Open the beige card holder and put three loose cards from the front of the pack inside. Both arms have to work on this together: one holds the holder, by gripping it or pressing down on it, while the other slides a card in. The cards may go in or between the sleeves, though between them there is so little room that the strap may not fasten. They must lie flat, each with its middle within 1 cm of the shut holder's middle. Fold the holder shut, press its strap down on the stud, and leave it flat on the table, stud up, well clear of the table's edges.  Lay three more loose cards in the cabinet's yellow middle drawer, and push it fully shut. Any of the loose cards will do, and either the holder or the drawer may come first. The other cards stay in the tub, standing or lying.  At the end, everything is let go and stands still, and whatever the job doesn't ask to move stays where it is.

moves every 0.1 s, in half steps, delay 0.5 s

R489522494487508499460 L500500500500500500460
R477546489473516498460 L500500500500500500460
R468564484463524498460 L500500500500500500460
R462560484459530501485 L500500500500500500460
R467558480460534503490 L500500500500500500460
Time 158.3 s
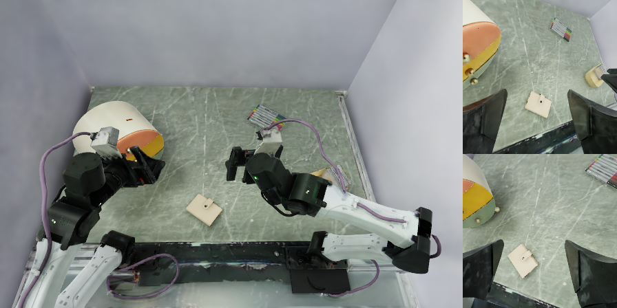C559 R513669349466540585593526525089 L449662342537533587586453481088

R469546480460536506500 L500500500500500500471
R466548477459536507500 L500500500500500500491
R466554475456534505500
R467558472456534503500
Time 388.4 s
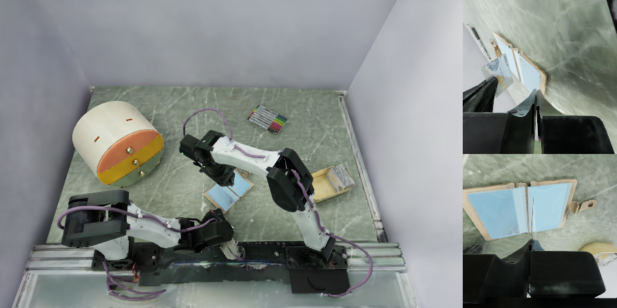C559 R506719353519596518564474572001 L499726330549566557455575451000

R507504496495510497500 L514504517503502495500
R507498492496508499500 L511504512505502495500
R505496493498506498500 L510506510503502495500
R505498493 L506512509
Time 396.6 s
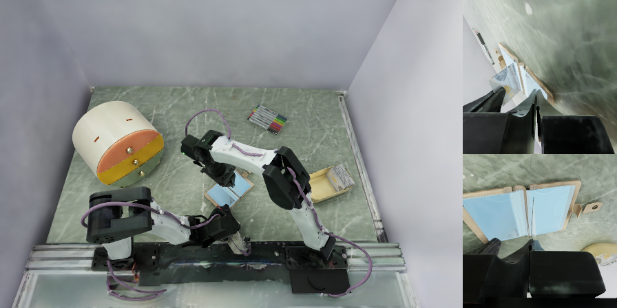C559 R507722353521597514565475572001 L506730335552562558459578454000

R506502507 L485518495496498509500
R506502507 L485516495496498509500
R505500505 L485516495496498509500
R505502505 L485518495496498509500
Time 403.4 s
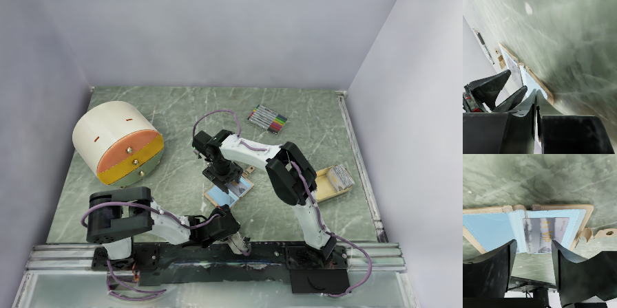C559 R507730356506600504568492573049 L505730335552562558459578454000

R515500523 L487516495495500507500
R511500520 L487516495495500507500
R508500517 L487516495496500509500
R505500513 L485516495496498509500
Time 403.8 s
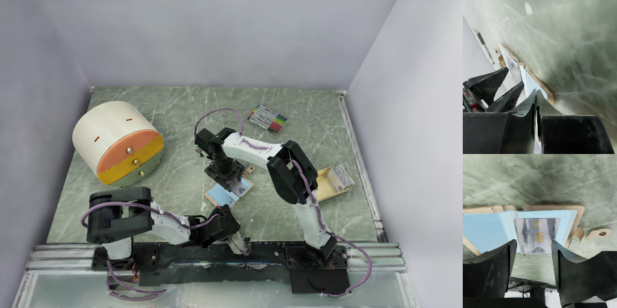C559 R509730357507600504567492574049 L505730335552562558459578454000

R503500512 L485516495495498507500
R503500512 L485516495495500507500
R502500510 L487516495495500507500
R500500508 L485516495496500509500
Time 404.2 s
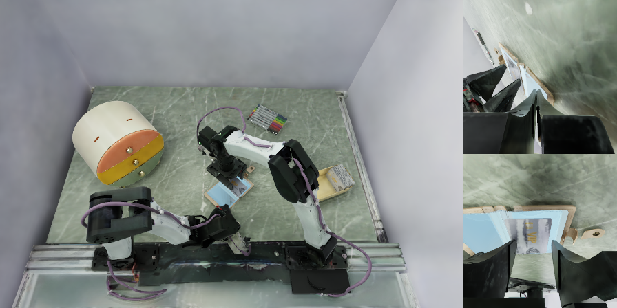C559 R510730359507600504567493574049 L505730335552562558459578454000

R499500506 L485516495496500509500
R497500505 L485516495495498507500
R497500505 L485516495495498507500
R497500503 L485516495496498509500
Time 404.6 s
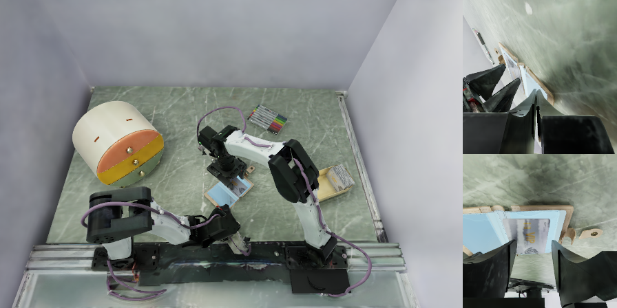C559 R511730359507600505567492574049 L505730335552562559459578454000

R497500503 L485516495496500509500
R497500503 L485516495495500507500
L485516495495498507500
L485518495496500509500
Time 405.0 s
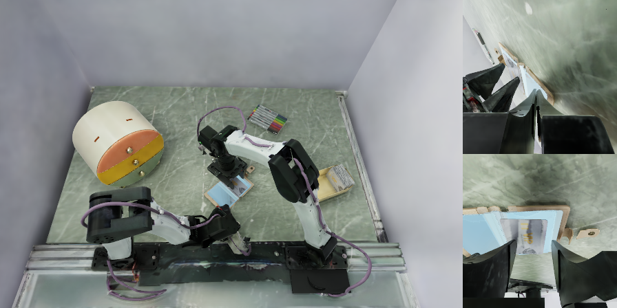C559 R511730360508600506567490574049 L505730335552562559459578454000

L485516495496500509500
L485516495496500509500
L485516495495500507500
L485516495495498507500
R500494498 L485516495496500509500
R500484498 L485516495496498509500
R494486489500500498500 L485516495495500507500
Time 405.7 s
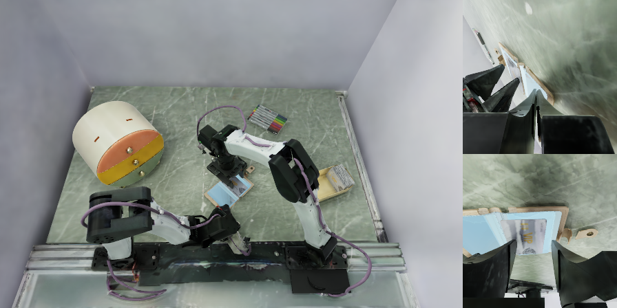C559 R511730361507600506567490574049 L505730335552562559459578454000

R491492479501500494500 L485516495495500507500
R495498477501500494500 L487516495495500507500
R492498471500500492500 L487516495496500509500
R489500470500500492500 L485516495496500509500
R489500470500502492500 L485516495495500507500
R495502475501502494500 L485516495495498507500
R500508482499504494500 L487516495495500507500
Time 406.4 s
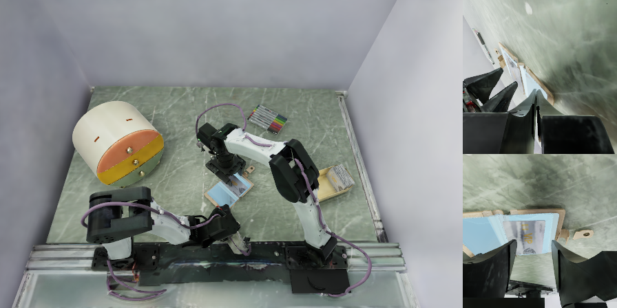C559 R509728362506599508567490573049 L505730335552562559459578454000

R503514485499504494500 L485516495496500509500
R505518485499504494500 L485516495496500509500
R507524484497502495500 L487516495495498507500
R507524484496502493500 L487516495495500507500
